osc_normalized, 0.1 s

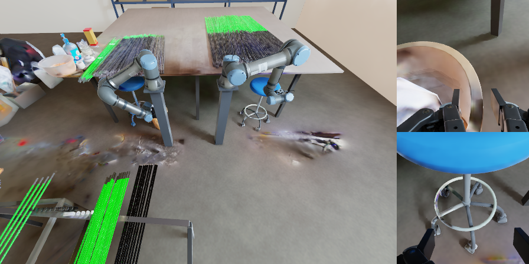R 93 -819 -283, 70 -2 -72, -3 -100 0, 88. L 214 374 -541, 55 -58 -60, -79 -60 -14, 37. Camera -1160 -15 759, 65 -2 -76, -4 -100 0

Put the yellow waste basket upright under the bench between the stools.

[0.000, 0.000, 0.000, 0.000, 0.000, 0.000, -1.00, -0.036, 0.038, 0.090, 0.000, 0.000, 0.000, -0.54]
